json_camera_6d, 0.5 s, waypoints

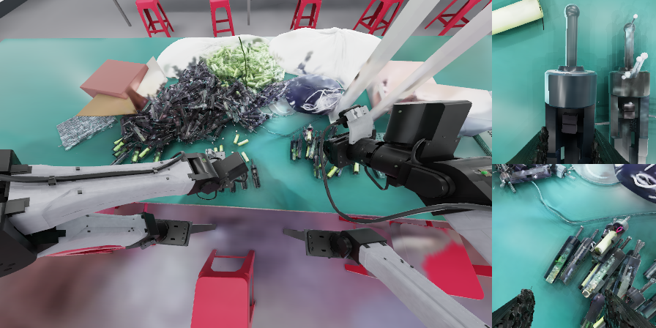R 245 -65 406, -20 -35 92, 93 -37 6, 46. L -100 57 545, -6 6 100, 99 -9 6, 25. Camera 563, -3 -39 -92
{"right": {"position": [0.245, -0.065, 0.406], "rotation": [-0.315, -0.862, -0.398, 0.928, -0.367, 0.060], "gripper": 0.046}, "left": {"position": [-0.100, 0.057, 0.545], "rotation": [-0.094, -0.994, 0.059, 0.994, -0.091, 0.063], "gripper": 0.025}}

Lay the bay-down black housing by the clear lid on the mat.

{"right": {"position": [0.271, -0.069, 0.398], "rotation": [-0.190, -0.935, -0.299, 0.977, -0.210, 0.038], "gripper": 0.046}, "left": {"position": [-0.111, 0.058, 0.544], "rotation": [-0.100, -0.994, 0.053, 0.989, -0.093, 0.116], "gripper": 0.000}}
